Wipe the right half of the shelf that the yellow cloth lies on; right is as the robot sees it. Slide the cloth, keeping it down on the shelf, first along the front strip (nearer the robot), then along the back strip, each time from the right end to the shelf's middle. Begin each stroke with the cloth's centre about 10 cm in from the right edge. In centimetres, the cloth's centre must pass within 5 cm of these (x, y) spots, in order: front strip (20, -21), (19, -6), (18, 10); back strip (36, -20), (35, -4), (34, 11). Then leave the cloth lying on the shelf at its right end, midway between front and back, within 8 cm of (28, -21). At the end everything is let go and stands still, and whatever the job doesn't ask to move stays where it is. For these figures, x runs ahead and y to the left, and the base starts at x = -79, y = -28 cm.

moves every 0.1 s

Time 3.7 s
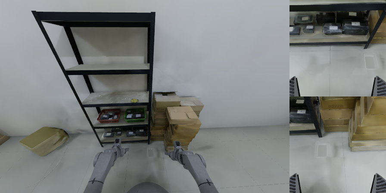C532 R563717345499588548600501500119e554609228 L446712349497585553600501505119e441609227 E500533

L498486503502500500460 B500500501 E501501
L496472505504500500460
L493457506506500500460
L490448506508500500461
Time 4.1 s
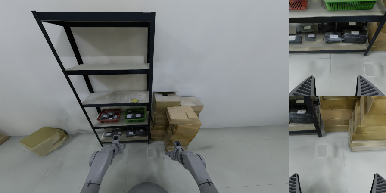C532 R563717345499588548600501500119e554609228 L445698353497581559600501505055e440608223 E500533

L490444507509501500469
L490444506508501500492
L490444507508500500500
L490444508508500500500
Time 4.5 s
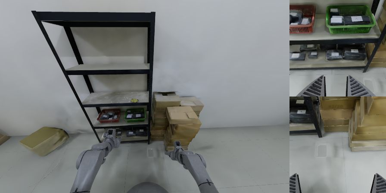C532 R563717345499588548600501500119e554609228 L441675356497573569600500504034e438607217 E500533

L491444508508501500500
L491443508509501500500
L491443508509500500500
L491443508508500500500
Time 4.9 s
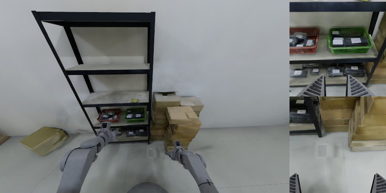C532 R563717344499588548600501500119e554609228 L437651360497563577600500504034e436606215 E500533

L493452508507501500500
L494460508506501500500
L497478504503500500500
L499492502
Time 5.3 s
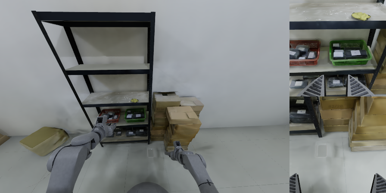C532 R563717344499588548600501500119e554609228 L435639362498558581600500503034e434606215 E500533

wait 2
B505502497
B509504494
B514505492
B518507491
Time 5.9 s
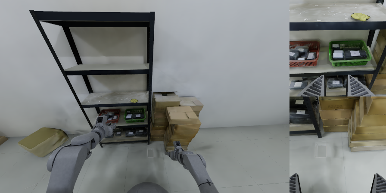C532 R563717345499588548600501500119e554609229 L435639363498558581600500503034e434606216 E500533

B519508490
B520508489
B520509489
B520509489
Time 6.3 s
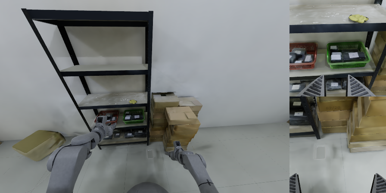C532 R563719346500588548600501498119e552611230 L435641366499558581600500501034e432608219 E500533

B520509489
B521509489
B521508489
B521508490
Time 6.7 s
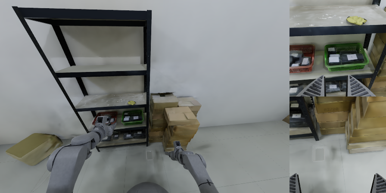C531 R561718347499588548600501500119e551610231 L433640366498558581600500502034e431607219 E500533

B520508490
B520509490
B520509489
B520509489
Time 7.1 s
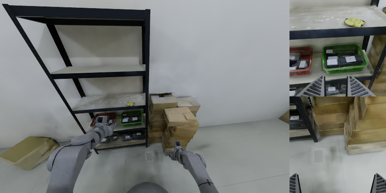C532 R562716348500588548600501499119e552608231 L434638367499558581600500502034e432605220 E500533

B520509489
B520509489
B520509489
B520509489
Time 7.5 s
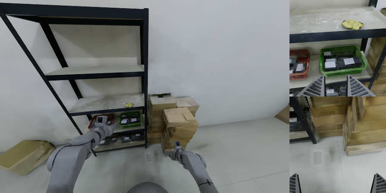C533 R564714343500588548600501499119e554606227 L437636362498558581600500502034e435603215 E500533

B520508489
B520508489
B520508490
B520509490
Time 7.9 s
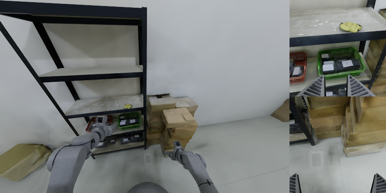C532 R560713346500588548600501499119e550605230 L433635366499558581600500502034e430602219 E500533

B521509489
B521509489
B521509489
B520509489
